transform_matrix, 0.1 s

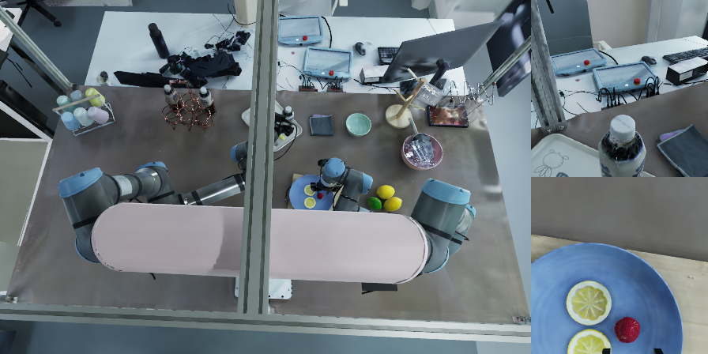R 354 -272 115, 0 0 -100, -1 -100 0, 41. L 677 -70 214, 75 -32 -57, -39 -92 0, 87. Camera -142 -28 1608, 35 2 -94, 3 -100 -1
right matrix: 1.000 -0.007 -0.001 0.354 -0.007 -1.000 0.004 -0.272 -0.001 -0.004 -1.000 0.115; gripper: 0.041
left matrix: 0.530 -0.388 0.754 0.677 -0.220 -0.922 -0.320 -0.070 0.819 0.004 -0.574 0.214; gripper: 0.087

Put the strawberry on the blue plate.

done
